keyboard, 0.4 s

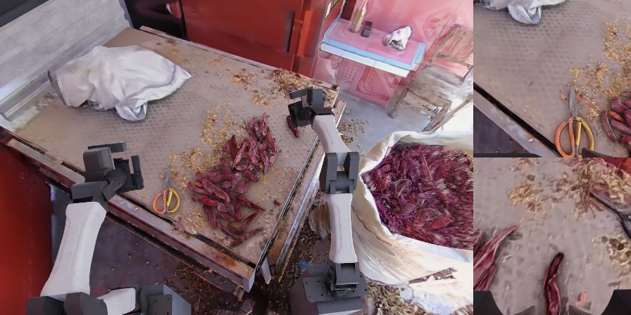R 236 907 801, -26 67 70, 93 -2 36, 40. L -357 756 429, -7 69 72, 99 -2 11, 73. Camera 971, -2 82 57, 100 3 0

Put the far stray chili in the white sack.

R> a1 f26 w4 x1
